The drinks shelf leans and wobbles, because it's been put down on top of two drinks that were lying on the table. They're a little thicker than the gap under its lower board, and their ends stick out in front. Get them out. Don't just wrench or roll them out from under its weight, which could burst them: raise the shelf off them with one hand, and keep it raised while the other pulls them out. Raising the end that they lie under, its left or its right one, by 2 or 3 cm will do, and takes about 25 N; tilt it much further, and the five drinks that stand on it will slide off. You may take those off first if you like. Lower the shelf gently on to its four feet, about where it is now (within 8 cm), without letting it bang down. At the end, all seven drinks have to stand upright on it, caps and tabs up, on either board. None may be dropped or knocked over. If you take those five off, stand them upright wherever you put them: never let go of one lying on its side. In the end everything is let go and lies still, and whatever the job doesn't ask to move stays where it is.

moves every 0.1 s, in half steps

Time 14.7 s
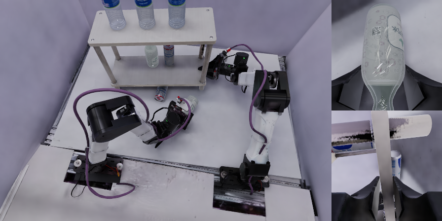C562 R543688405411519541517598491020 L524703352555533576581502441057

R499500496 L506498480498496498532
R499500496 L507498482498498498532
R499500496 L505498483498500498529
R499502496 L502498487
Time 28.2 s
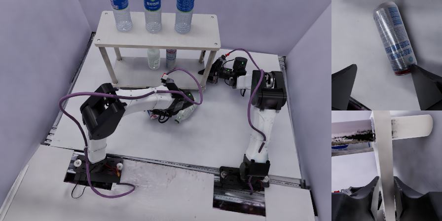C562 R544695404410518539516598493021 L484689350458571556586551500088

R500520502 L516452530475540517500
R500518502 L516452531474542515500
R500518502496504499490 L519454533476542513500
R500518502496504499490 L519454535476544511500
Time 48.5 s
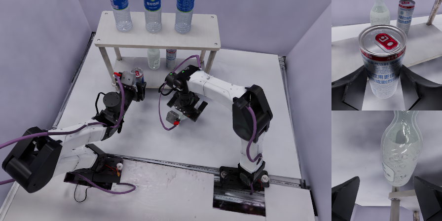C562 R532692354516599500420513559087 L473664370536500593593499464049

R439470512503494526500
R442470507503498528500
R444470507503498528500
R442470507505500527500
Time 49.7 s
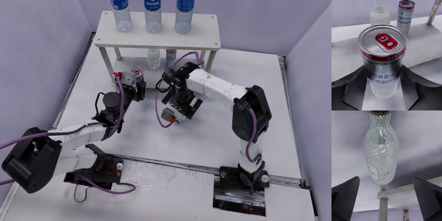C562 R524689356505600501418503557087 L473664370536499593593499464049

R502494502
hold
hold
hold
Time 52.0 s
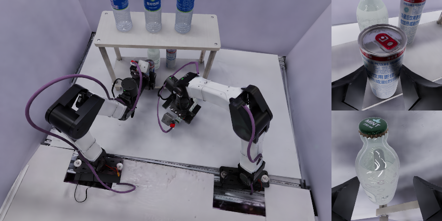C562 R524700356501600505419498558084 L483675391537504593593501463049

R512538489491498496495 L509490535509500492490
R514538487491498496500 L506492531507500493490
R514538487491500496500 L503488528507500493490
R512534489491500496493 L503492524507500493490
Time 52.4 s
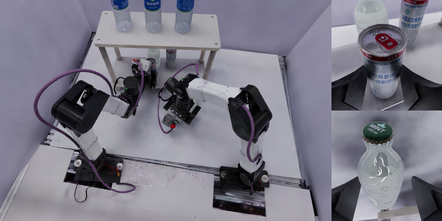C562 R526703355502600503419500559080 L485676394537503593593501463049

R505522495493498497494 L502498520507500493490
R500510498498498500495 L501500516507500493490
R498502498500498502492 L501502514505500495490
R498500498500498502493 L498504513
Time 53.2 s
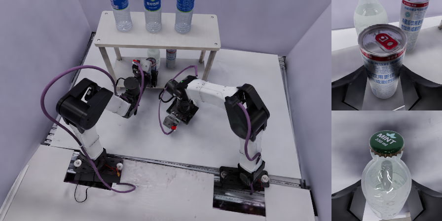C562 R526706355503600501418502558056 L485676395537500593593500463049

R496494503502500502480 L498504509
R496494503502500502480 L498504509
R498494502 L497504507
R496494503 L498504502
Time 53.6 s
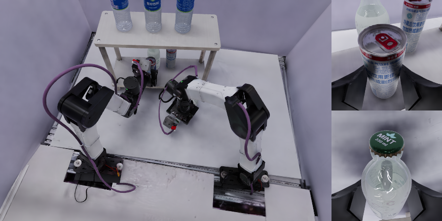C562 R526706355503600501418502558056 L485676396537499593593500463049

R496494503
R496494503
R498494502
R499494504
R499494504
R498494502
R498494502
R498494502
R498496502
R498496502
R498496502
R498496502 L500502500498500500540
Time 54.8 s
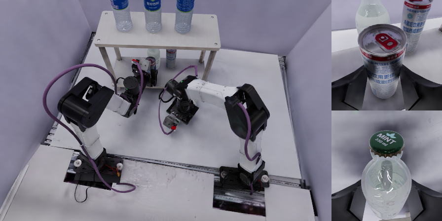C562 R526706355503600501418502558056 L485676396536499593593499464049

R498496500 L500502500498500500540
R498496502 L500504500498500500536
R500496502 L500506498
R500496502 L497508496
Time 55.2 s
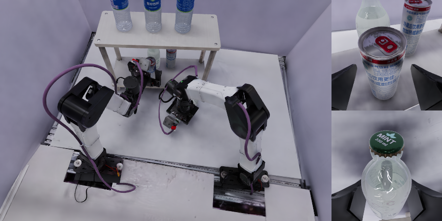C562 R526706355503600501418502558056 L485675397536498593593499464088

R500496502 L499508496
R500496502 L499508496
R500490500 L496506491
R502482500 L493504483
R502468500 L488502468
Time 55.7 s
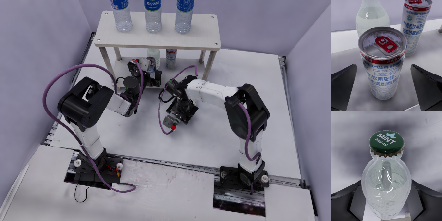C562 R526706355502600501418501558056 L485675396536498593593499464088

R502452502500502500490 L480500451
R502432502501508506490 L468496429
R501416504502512510490 L462492418498496500500
R503408504505520517490 L455492413
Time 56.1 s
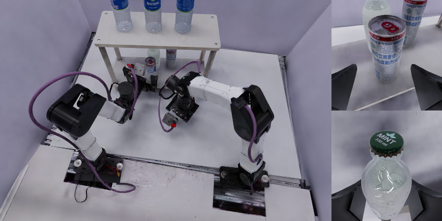C562 R525698355498600501419498559056 L480674387536498593593498464088

R507408505505526524490 L451494414500494502500
R509414504504534530490 L451504424498492502500
R507418505505538534490 L451514434495490505500
R505422505503540538490 L460520451493492505500
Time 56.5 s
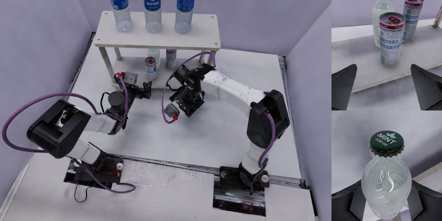C562 R527687355487599505428487568056 L474670378534495594594497466088

R503426504504540540490 L466524464493492505500
R501430506504540540490 L477528476491494508500
R500436508504540542490 L483534485491496508500
R496438513504540544490 L488532488491496508500
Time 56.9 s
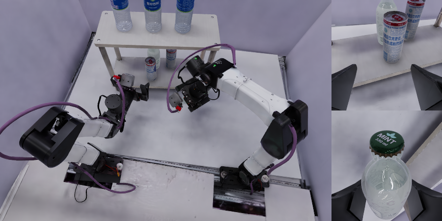C562 R529673355470594513448472581056 L471670375532495594594497467088

R495438517505540546490 L489530488493498507500
R492434522507538548490 L491528487493498507500
R490430524510538549490 L491528487493498507500
R489428527510538551490 L494522489493498505500
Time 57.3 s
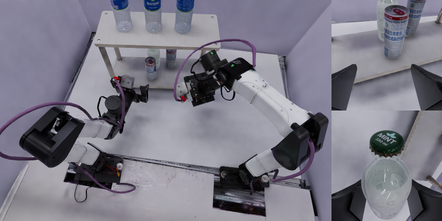C562 R533664355457588522471463588056 L470672374532498595595498468088

R488426531510538551490 L495514495497498505500
R486422535512536553490 L497506496
R487420539514536552490 L500500498
R487418539515536554490
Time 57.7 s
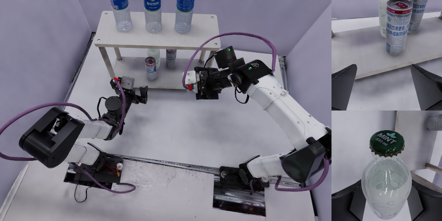C562 R535656356449580533493458591056 L470674373531499595595499469088

R488414541517536554490
R486410545519536555490
R487406547521536555490
R487404549521534555490
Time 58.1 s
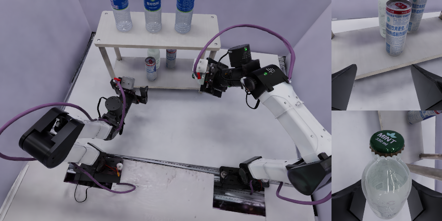C562 R538647356443569546519457588056 L470674373531499595595499469088

R490400551523534557490
R490396553525534556490
R492392554525536556490
R495386556527536556490
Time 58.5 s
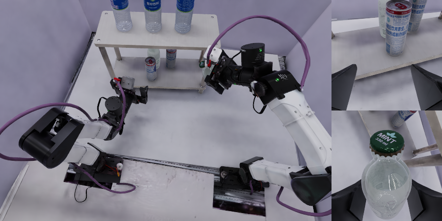C562 R540639358441556558543461581056 L470673373531499595595499469088

R499382559529538555490
R506380560531540553490
R507378560531542553490
R509376559533542553490
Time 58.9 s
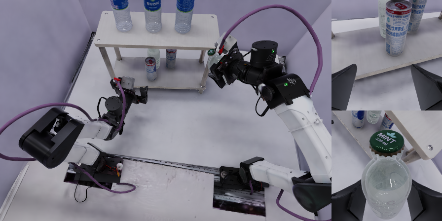C562 R543629360445543571566471569056 L470673373531499595595499469088

R511372559533544553490
R513364559535544554490
R513360557537544552490
R508368551537534544490
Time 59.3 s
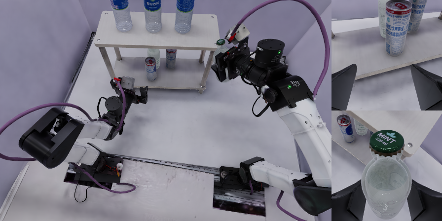C562 R546623363454535582582482554056 L470673373531499595595499469088

R505360548541532541490
R500356543543528541490
R497352539544526538490
R493360538543520534490
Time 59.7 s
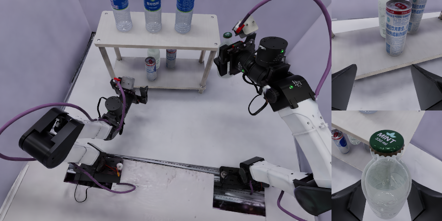C562 R548619364462531587589488543056 L470673373531499595595499469088

R495364536543518532490
R492370534541518531490
R492374534541516531490
R490374532541516531490
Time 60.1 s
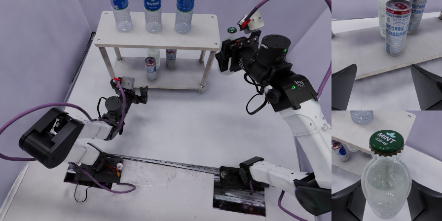C562 R549615365467526591593493536056 L470673373531499595595499469088

R492378534540514529490
R492378534540514529490
R490382532540512527490
R488386533539508525490
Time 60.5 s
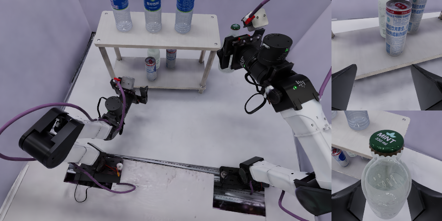C562 R549612365471523593595496531056 L470673373531499595595499469088

R486392531537506521490
R486396531537504521490
R486396531536504519490
R486402531536504519490
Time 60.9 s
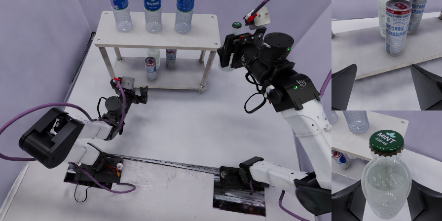C562 R549610366472521594595497530056 L470673373531499595595499469088

R486406531536504517490
R487418527532502516490
R490432520527502513490
R492444514523500512490
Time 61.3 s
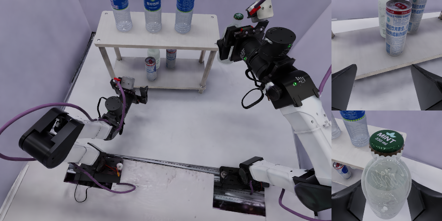C562 R548605368473515595596498528056 L470673373531499595595499469088

R496454509520500508490
R495462507516498507490
R497470505513498506490
R498480502509498502490
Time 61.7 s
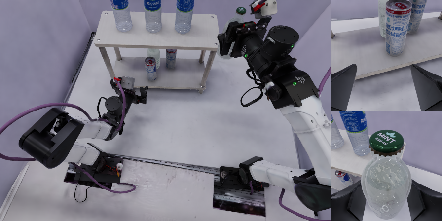C562 R548600369473507596596500528056 L470673373531499595595499469088

R498490500
hold
hold
R500504498
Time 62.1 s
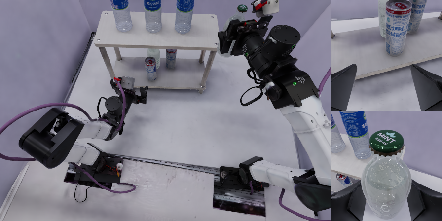C562 R547598370472505596596500528056 L470673373531499595595499469088

R500506498
R502506498
R502504498
R502504498
R502506498
R502506498
R502506498
R499504506
R497504515
R488504535
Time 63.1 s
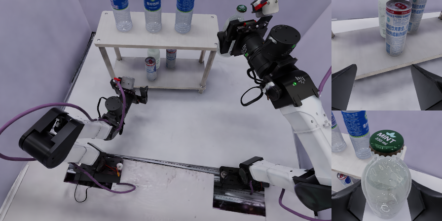C562 R547598369471505596596500529056 L470673373531499595595499469088

R482504554
R474502578
R471498591
R479490571505502503490
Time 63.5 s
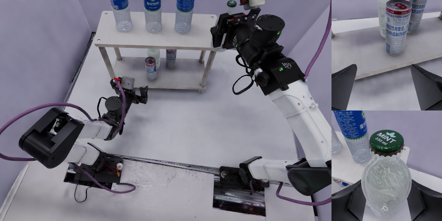C562 R543602380472510595596499529056 L470673373531499595595499469088

R479486571509502504490
R480482567511502504490
R484476562511502506490
R483484560511502504490
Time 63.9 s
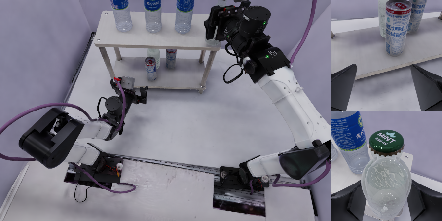C562 R540604390472510595596499528056 L470673373531499595595499469088

R487492549509500504490
R488494543509500504490
R492486534509500504490
R493486528511502504490
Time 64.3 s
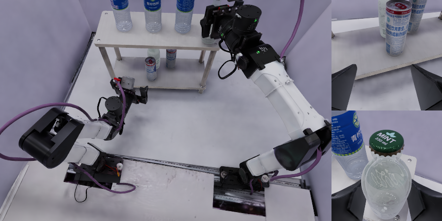C562 R538608395471510595596499529056 L470673373531499595595499469088

R496484521511502504490
R498484519511502504490
R498492519509502504490
R498500519507502503490
